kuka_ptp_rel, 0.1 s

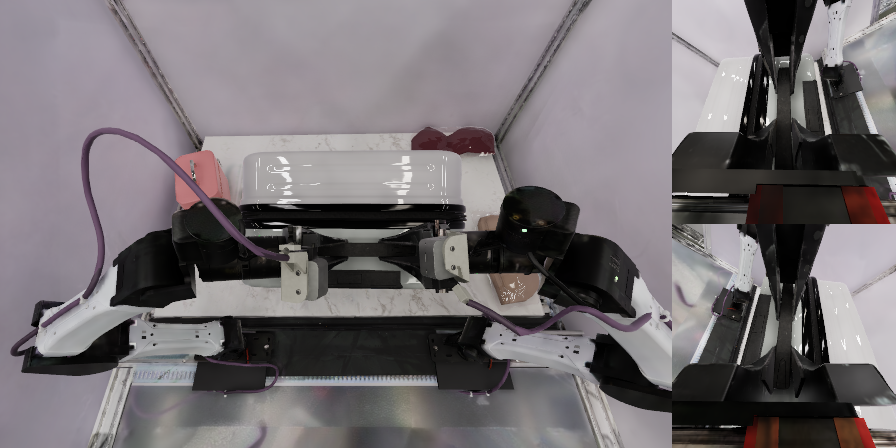R joints 59 54 85 -47 -24 -41, 87 -52 425, 9 97 -24, 83 6 56, 24. L joints -73 58 87 -43 8 36, 86 19 429, 15 -96 -25, -84 1 -54, 22. Camera -113 13 856, 50 3 -87, 1 -100 -3

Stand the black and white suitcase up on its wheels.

R: PTP_REL {A1 -0.22, A2 0.51, A3 0.70, A4 -0.48, A5 -0.29, A6 0.50}
R: GRIP(0.0)
L: PTP_REL {A1 0.01, A2 0.38, A3 0.82, A4 -0.48, A5 0.04, A6 -0.36}
L: GRIP(0.0)
